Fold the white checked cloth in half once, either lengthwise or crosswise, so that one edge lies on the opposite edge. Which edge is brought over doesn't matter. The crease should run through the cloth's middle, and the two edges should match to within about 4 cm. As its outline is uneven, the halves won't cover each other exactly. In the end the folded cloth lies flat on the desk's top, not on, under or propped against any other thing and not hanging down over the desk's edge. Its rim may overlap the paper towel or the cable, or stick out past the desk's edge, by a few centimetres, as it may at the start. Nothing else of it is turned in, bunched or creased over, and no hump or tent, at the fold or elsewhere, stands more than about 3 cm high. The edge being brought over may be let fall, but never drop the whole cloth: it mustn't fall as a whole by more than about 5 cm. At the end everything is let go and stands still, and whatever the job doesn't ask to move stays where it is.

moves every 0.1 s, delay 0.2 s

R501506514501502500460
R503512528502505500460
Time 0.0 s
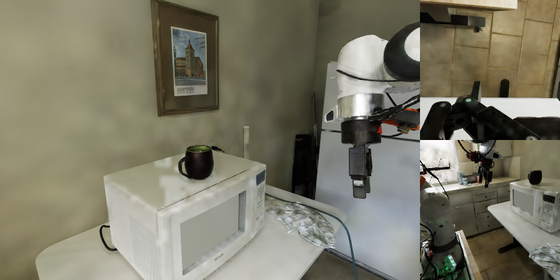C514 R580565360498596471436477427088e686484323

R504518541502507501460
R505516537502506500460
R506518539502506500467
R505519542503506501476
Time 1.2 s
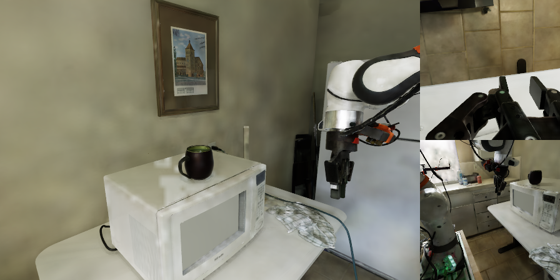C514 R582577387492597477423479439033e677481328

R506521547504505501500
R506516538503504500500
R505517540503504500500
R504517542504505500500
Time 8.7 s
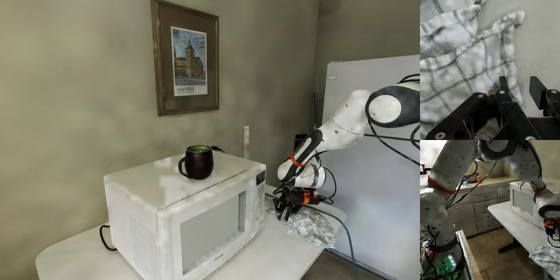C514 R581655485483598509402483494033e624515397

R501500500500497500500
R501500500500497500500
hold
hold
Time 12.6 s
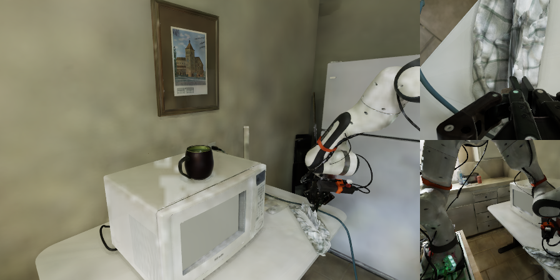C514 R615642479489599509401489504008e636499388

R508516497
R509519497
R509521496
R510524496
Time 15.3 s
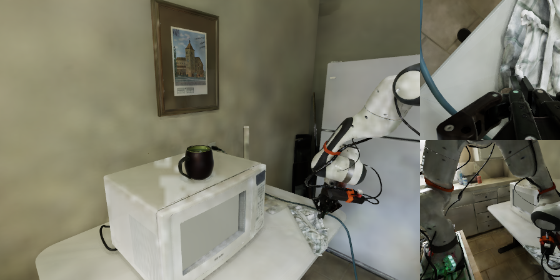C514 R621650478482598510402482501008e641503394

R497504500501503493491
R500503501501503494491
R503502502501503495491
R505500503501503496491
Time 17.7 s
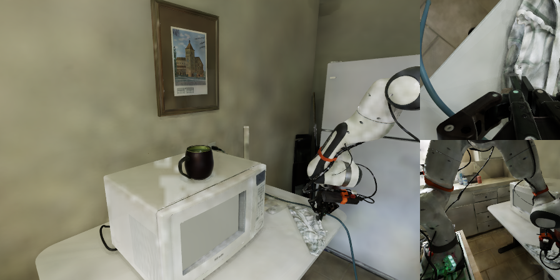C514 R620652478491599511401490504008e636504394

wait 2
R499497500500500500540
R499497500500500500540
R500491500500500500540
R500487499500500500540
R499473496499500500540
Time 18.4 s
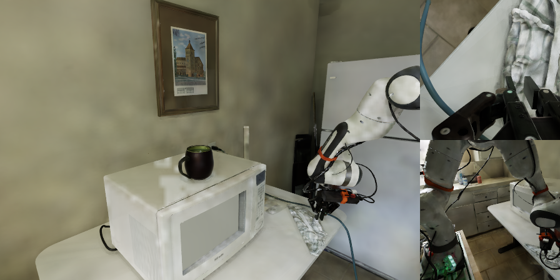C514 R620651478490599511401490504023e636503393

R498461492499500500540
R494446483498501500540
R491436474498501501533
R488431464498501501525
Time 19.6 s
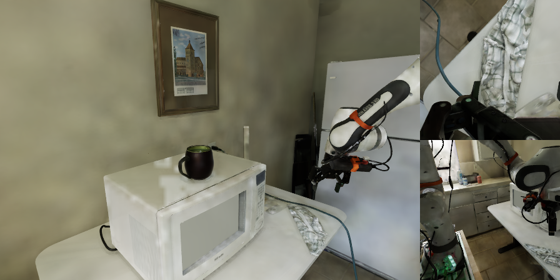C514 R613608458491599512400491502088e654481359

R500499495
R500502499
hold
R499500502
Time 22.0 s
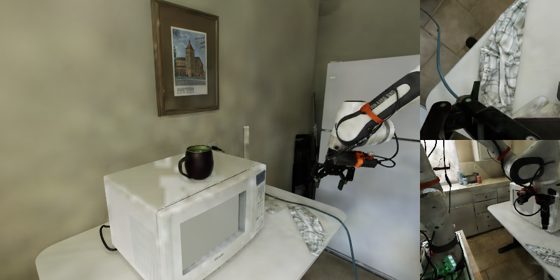C514 R612604453490599511401490504088e660479353

hold
hold
hold
hold
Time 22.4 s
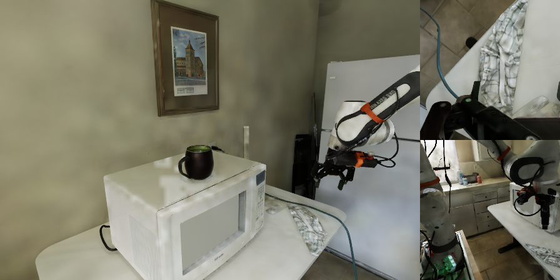C514 R612604453490599511401490504088e660479353

done
